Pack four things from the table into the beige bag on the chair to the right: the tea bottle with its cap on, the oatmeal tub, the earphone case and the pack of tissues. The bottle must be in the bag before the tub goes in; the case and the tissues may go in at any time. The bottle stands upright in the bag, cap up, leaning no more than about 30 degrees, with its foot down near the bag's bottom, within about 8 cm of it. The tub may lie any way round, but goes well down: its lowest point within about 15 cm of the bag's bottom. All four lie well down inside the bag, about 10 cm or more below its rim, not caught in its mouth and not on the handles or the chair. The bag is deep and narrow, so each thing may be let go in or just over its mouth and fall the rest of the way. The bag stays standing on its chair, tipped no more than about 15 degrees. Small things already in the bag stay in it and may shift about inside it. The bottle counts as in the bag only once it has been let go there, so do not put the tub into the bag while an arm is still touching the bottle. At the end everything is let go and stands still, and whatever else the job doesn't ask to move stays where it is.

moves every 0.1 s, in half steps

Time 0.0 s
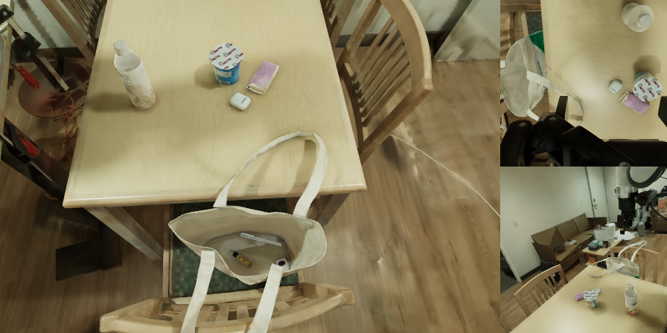C562 R439568380513599492493509599088e314476381

R494522508500492503482
R491544517500482506482
R487568527499472507485
R487582535501466507494
R484590538501464507500
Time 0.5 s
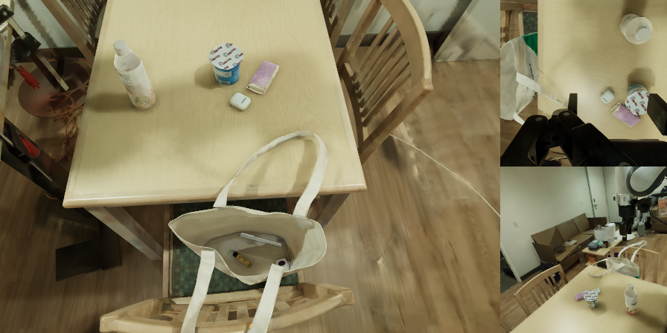C562 R437577383510599492481510598070e316476381

R484590538503464508500
R484588538503464508500
R484586538503464508500
R486586540503464508500
R486586540506464508500
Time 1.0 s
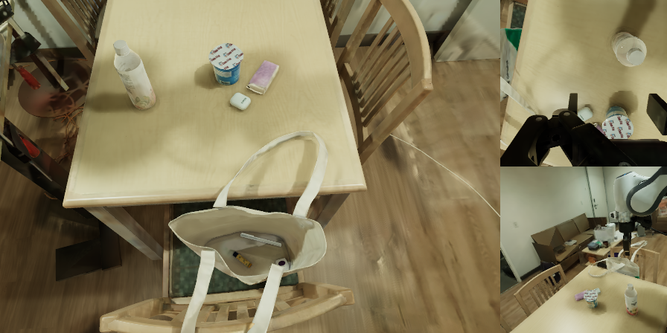C562 R434592388505600492462509592070e322476382

R486586540506464508500
R486588540506464508500
R486588540504464507500
R486588540503464508500
R490562530503474506500
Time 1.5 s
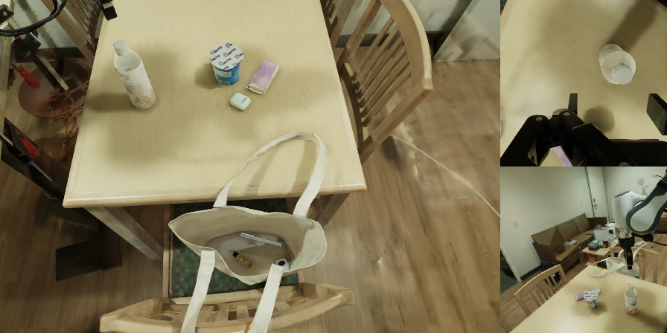C562 R430609395500600493441506580070e333478384

R491556528504476507500
R494550525504476504500
R494548525504478504500
R497536523506484503500
R496532521506486503500
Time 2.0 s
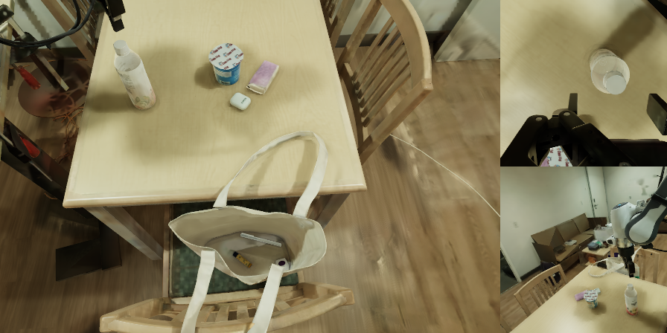C562 R429618398497600493431503572070e340479387

R497526520504486501500
R497524520504488501500
R497522520504488501500
R497522517504490501500
R499520516504490501500
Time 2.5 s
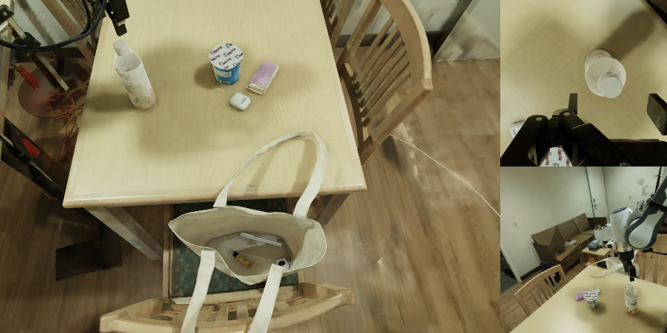C562 R428623400496600493426501568070e343480388

R499520516504492501500
R499518516503492500500
R500512514503494500500
R501506513504496499500
R503502508
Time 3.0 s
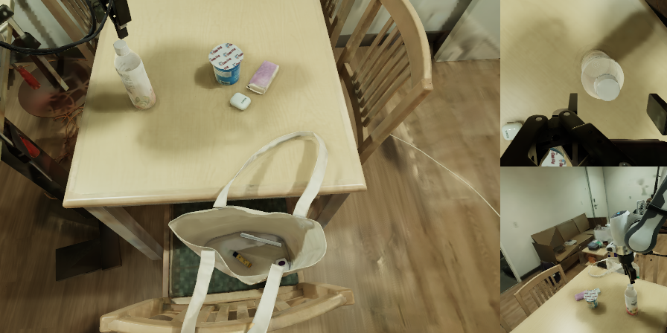C562 R427625401495600493425501566070e345481388

R503500508
R503500508
R501500507
R501500507
R499500504
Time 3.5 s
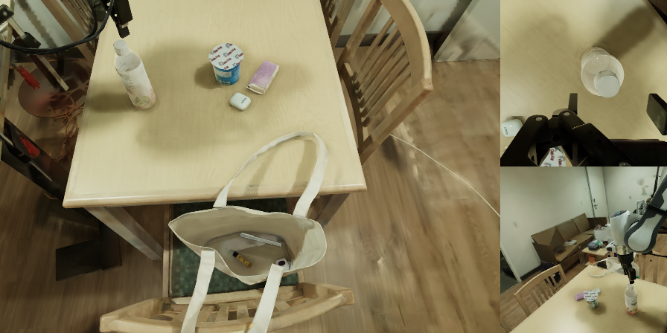C562 R428625402496600495424500565070e345481388

hold
hold
hold
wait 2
R500522497
R499542496
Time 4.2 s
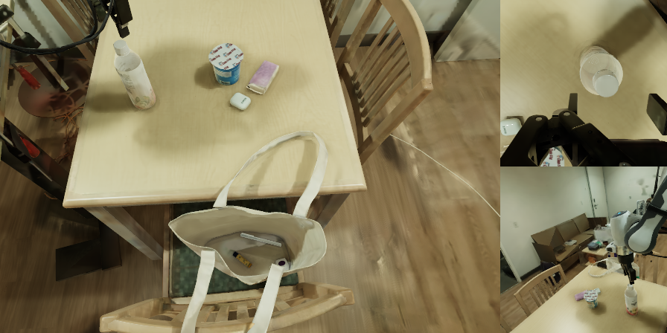C562 R427626402496600495424500565070e346481389

R497556494
R497548494
R500542494
R503536494
R504530496
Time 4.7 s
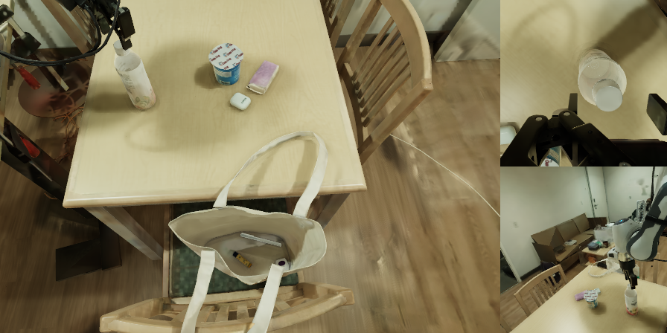C562 R426634402496600495424500565070e351483390

R504528496
R504524496
R504522496
R504522496
R504520496
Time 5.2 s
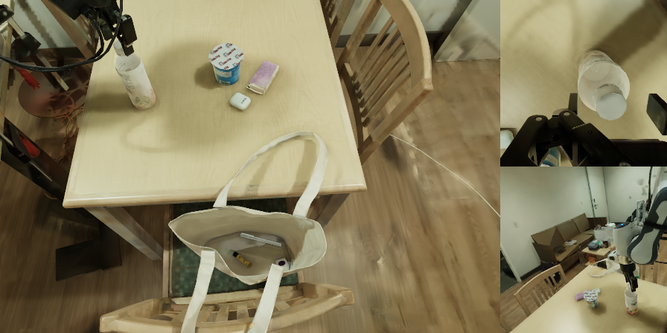C562 R426638402496600495424500565070e354485391

R504518496
R504514496
R504510496
R506506497
R506504497499500501460
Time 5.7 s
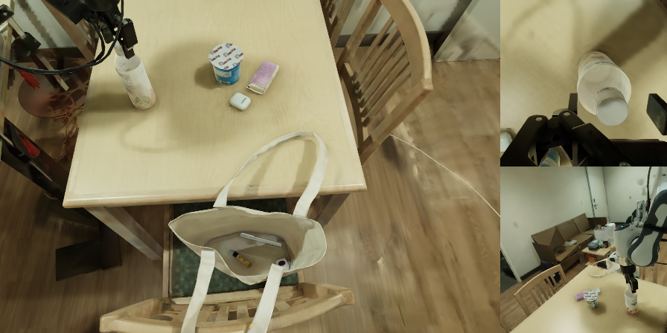C562 R426640402496600495424500565069e356486391

R506502497499500501460
R506502497499500501460
R506502497499500501460
R506502497499500501460
R506502497499500501461
